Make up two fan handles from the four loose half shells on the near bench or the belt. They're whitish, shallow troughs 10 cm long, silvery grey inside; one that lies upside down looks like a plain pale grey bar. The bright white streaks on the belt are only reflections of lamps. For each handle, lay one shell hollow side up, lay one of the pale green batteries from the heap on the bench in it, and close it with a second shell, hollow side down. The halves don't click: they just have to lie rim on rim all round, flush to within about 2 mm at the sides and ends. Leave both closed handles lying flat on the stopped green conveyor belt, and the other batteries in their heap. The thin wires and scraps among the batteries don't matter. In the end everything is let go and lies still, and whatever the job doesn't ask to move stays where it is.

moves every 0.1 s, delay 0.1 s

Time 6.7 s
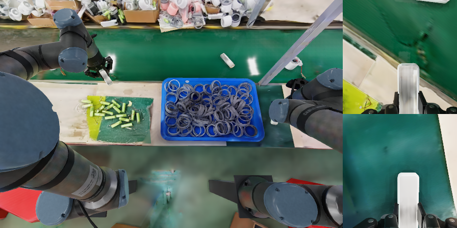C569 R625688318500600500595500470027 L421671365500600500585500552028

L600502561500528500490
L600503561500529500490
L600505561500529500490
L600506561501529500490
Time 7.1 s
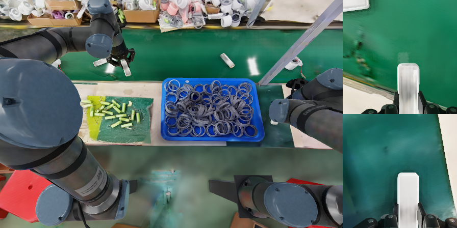C569 R625688318500600500595500470027 L445672380500600499595500531028

L598511560501528500490
L595515558501527500490
L575528545500521500490
L555540533500515500490
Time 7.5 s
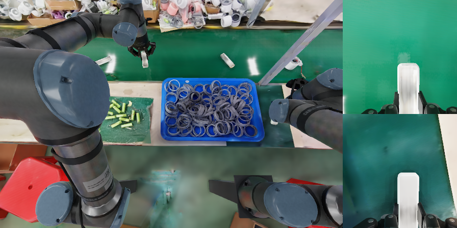C569 R625688318500600500595500470027 L467675394500600500600500508028

L535542520500509500490
L520540512500505500490
L511531507
L506524504
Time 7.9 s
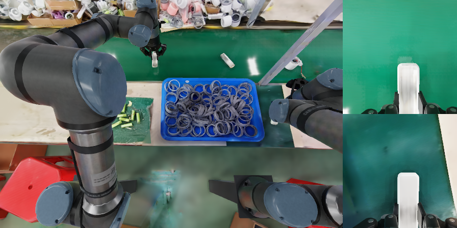C569 R625688318500600500595500470027 L475685398500600499600500501028

L504515503
L503509502
L502505501
L502503500
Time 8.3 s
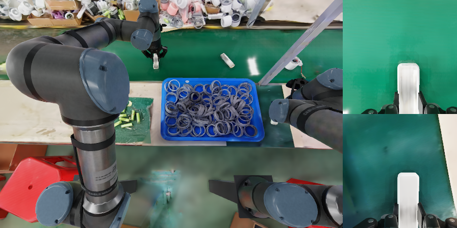C569 R625688318500600500595500470027 L475688399500600499600500500028

L501502500
L501502500
hold
hold
hold
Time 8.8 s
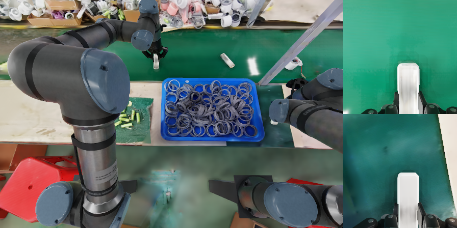C569 R625688318500600500595500470027 L476688399500600500600500500028

L500500500500500500515
L500499500500500500515
L500489500500500500515
L500478500500500500515
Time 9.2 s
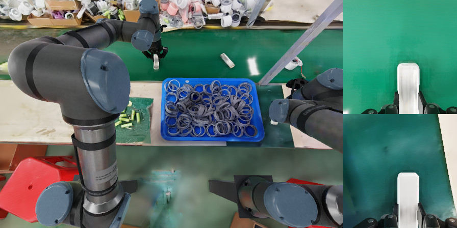C569 R625688318500600500595500470027 L476689399500600500600500500028

L492465486500504500500
L485452473501509500486
L474453452501515500485
L464460433501521500485
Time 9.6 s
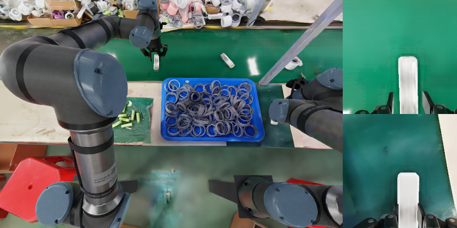C569 R625688318500600500595500470027 L474681395500600499600500496042

L457469420500524500485
L453476412501527500492
L451483407501528500500
L450487405501529500500
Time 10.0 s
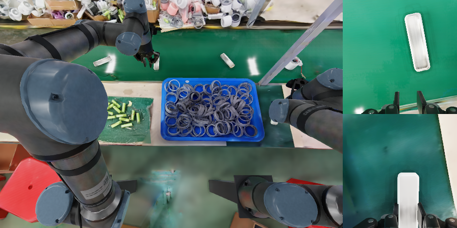C569 R625688318500600500595500470027 L464673376500600499597500475027

L450491404500529500500
L449494404500529500500
L449497403500529500500
L449499403500529500500
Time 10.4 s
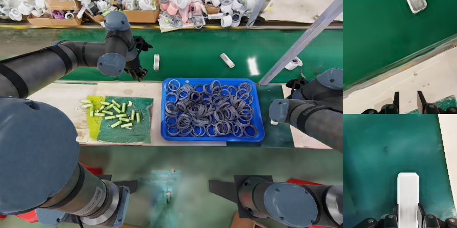C569 R625688318500600500595500470027 L452671352500600499588499452027

L450501403501529500500
L450503403501529500500
L451504404501529500500
L451505405501529500500
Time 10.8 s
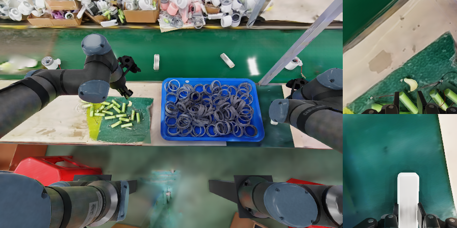C569 R625688318500600500595500470027 L440672329500600500574500433027

L455506412500527500500
L459507419500524500500
L468507435500519500500
L475506450500515500500
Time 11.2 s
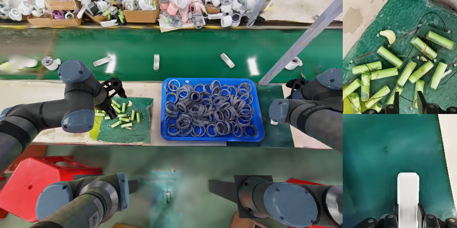C569 R625688318500600500595500470027 L429673308500600500557500418027

L484504467500510500500
L490502480500506500500
L495501490500503500500
L497500495
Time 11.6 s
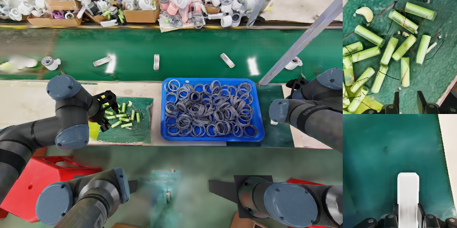C569 R625688318500600500595500470027 L426674301500600500550500414027

L498500498
hold
hold
hold
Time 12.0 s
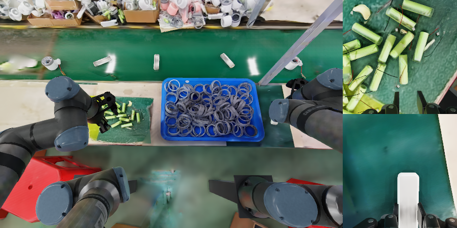C569 R625688318500600500595500470027 L425674300500600500550500413027

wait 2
L507506505
L513511510
L518520514500499501500
L521527517
L517529514
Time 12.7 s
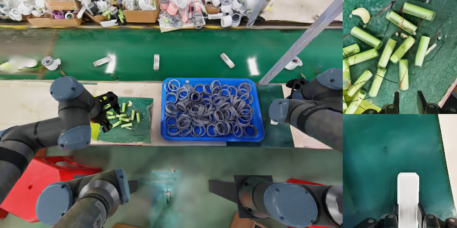C569 R625688318500600500595500470027 L428677302500600500550500414027

L512530510
L507528506
L504526502
L502519501
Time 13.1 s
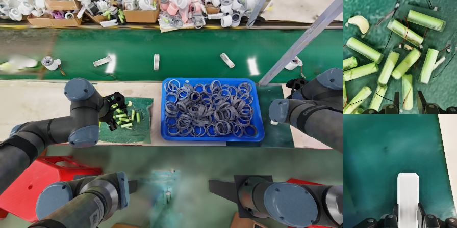C569 R625688318500600500595500470027 L431684305500600500551500414027

L501512500
L501506500500499500473
L501502500500499500473
L501500500500499500473
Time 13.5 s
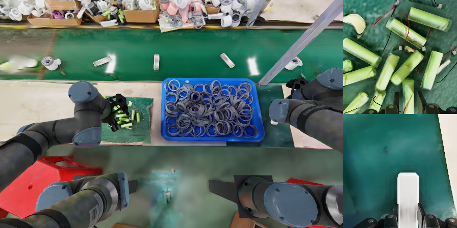C569 R625688318500600500595500470027 L431687305500600500551500414027

hold
L501500500500500500481
L500500500500500500486
L500500501500500500486
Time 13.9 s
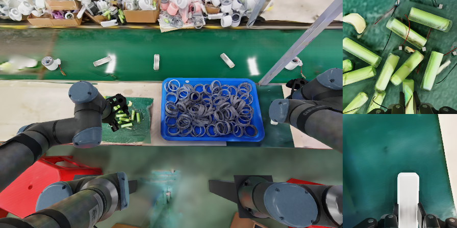C569 R625688318500600500595500470027 L431687304500600500552500414014

L500489501500500500486
L500478501
L507463515500495500490
L514452531501490500490
L526456554501481500490
L535462573501474500490
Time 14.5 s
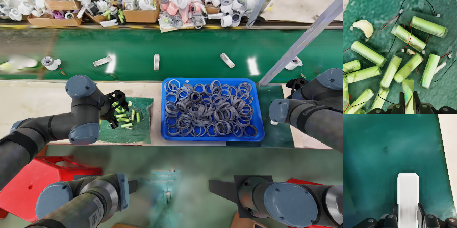C569 R625688318500600500595500470027 L433678308500600499556500417014

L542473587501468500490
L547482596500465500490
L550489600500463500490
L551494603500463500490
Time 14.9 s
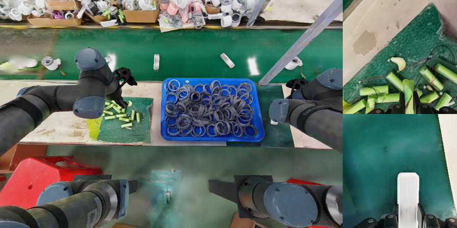C569 R625688318500600500595500470027 L443672329500600500576500435014

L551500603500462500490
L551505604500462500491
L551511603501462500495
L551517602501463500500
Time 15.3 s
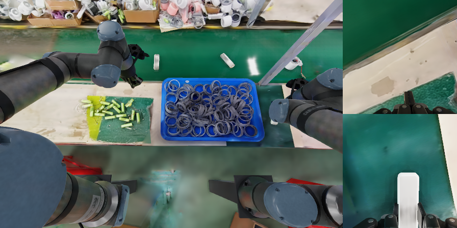C569 R625688318500600500595500470027 L454672354500600499592500462000

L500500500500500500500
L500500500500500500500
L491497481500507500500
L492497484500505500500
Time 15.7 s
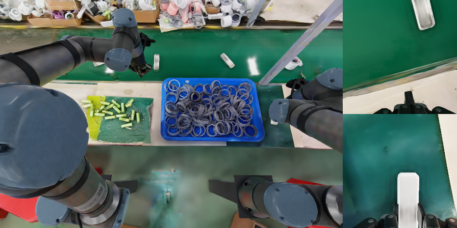C569 R625688318500600500595500470027 L459673362500600500596500471000

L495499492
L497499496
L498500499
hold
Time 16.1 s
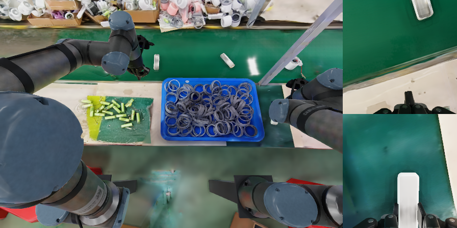C569 R625688318500600500595500470027 L458673360500600500595500469000

hold
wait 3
L496498492500502500527
L492497485500505500527
L482495467500510500527
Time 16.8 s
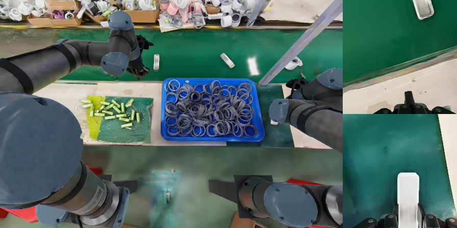C569 R625688318500600500595500470027 L457672359500600500595500469000

L474495452500514500527
L466497437500518500519
L460499427500520500505
L461503429500520500500
